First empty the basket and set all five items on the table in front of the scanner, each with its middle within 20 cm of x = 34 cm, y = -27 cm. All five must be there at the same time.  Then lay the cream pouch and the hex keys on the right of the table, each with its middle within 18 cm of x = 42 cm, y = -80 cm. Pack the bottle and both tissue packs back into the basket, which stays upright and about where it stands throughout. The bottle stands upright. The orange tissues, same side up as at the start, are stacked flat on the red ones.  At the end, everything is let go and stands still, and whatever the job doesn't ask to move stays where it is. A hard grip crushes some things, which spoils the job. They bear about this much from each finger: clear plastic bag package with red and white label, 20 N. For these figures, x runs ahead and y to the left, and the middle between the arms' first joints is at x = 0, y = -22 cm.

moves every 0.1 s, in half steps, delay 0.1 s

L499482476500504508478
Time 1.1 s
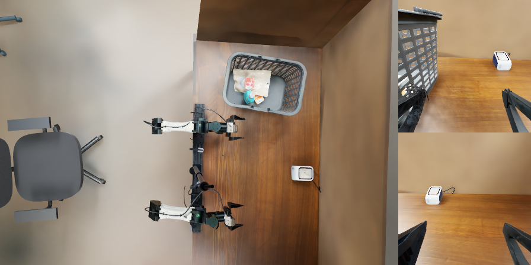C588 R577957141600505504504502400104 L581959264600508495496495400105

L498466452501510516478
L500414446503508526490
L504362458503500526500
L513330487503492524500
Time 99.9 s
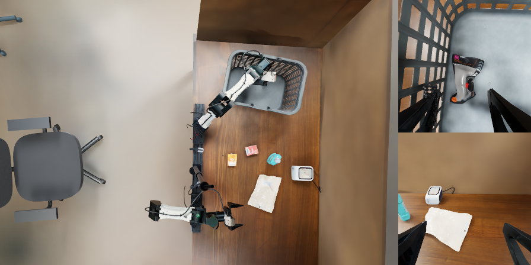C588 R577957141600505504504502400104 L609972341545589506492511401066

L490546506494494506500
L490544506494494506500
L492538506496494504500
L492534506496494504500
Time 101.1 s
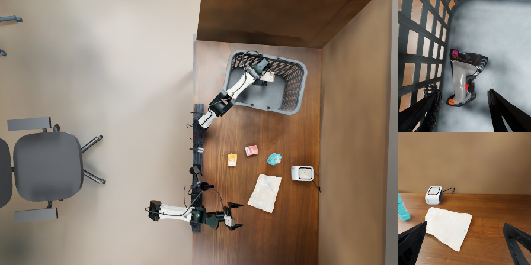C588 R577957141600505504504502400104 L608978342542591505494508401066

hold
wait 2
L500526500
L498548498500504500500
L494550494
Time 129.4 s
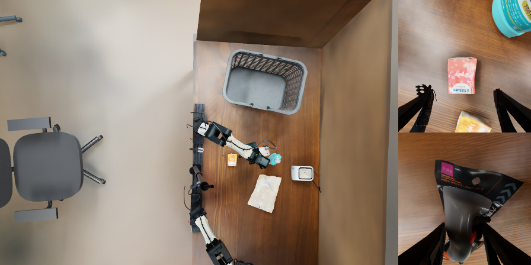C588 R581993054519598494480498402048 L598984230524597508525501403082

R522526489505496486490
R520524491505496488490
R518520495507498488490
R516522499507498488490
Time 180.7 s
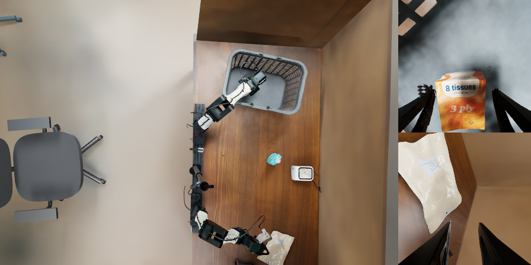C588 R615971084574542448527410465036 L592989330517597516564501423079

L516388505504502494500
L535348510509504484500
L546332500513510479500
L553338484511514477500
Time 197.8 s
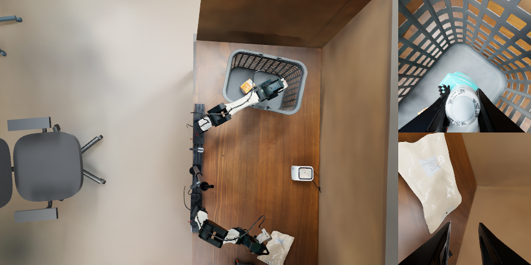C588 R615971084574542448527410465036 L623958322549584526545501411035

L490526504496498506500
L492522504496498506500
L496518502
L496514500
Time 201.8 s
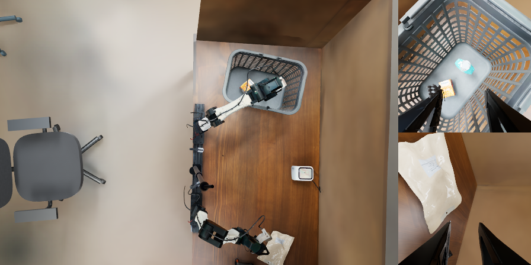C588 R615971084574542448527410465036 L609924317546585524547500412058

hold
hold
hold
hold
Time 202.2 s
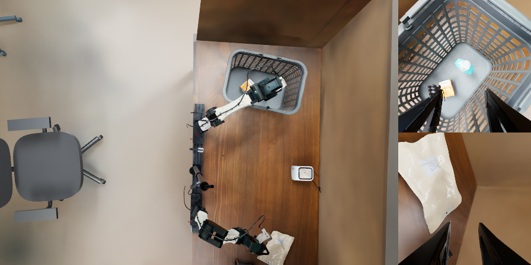C588 R615971084574542448527410465036 L609924317546585524547500412058

hold
hold
hold
hold
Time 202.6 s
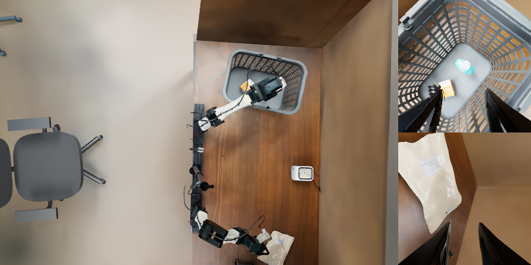C588 R615971084574542448527410465036 L610924317547585524547500412058

done
